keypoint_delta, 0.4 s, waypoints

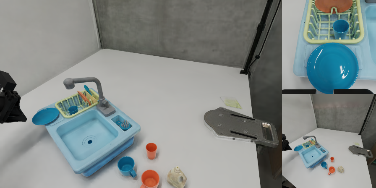R -454 426 461, 46 70 55, 71 9 -70, 0. Camera 565, -2 58 82, 100 4 0

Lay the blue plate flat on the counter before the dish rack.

R503523502502508489503505489
